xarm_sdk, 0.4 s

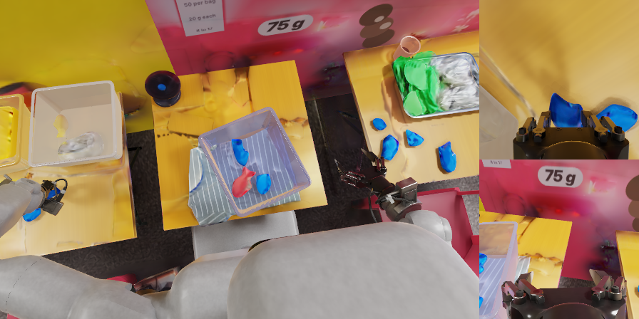R 295 -331 262, 78 19 -59, 25 -97 1, 88. L 364 695 33, 20 30 -93, -82 57 1, 43. Camera 127 26 1129, 23 -3 -97, -15 -99 0
right.set_servo_cartesian([294.7, -331.3, 261.9, 179.2, -53.9, 14.8])
right.set_gripper_position(849)
left.set_servo_cartesian([363.6, 694.9, 32.8, 179.3, 21.1, -125.3])
left.set_gripper_position(415)

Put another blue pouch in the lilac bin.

right.set_gripper_position(850)
left.set_servo_cartesian([360.9, 632.1, 91.9, 179.7, 21.5, -127.5])
left.set_gripper_position(229)
